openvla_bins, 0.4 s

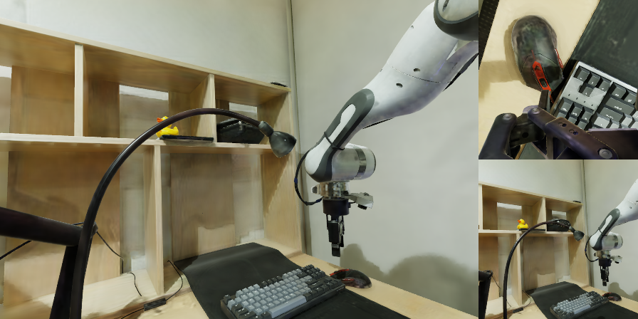R 307 284 654, 3 100 -7, -53 -4 -85, 87. Camera 370, -5 -100 7

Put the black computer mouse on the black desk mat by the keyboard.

144 133 139 128 112 129 255
